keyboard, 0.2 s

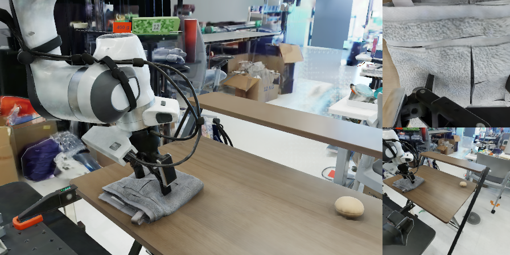R -86 386 662, 13 98 15, -71 -1 70, 89. Camera 400, 0 35 94, 100 0 0

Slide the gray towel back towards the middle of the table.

> a19 f1 w18 x1
